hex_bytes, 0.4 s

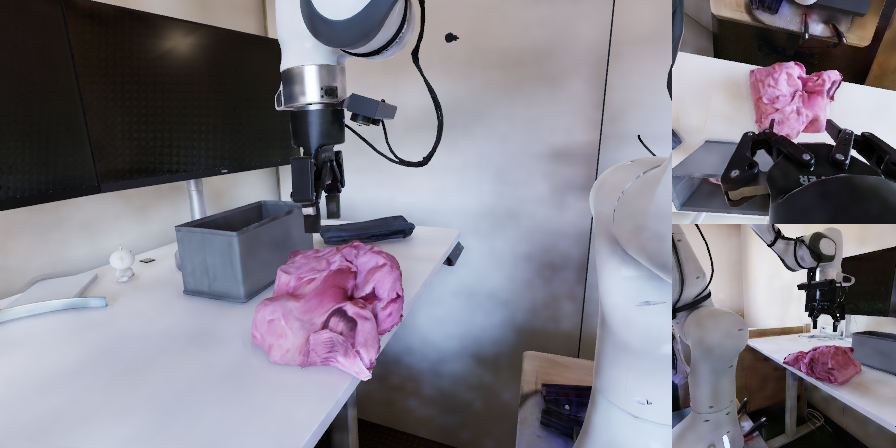R -23 136 575, 2 100 -1, -30 -1 -95, 87. Camera 291, -1 23 97, 100 4 0

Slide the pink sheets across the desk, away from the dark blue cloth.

82482884B800810786029
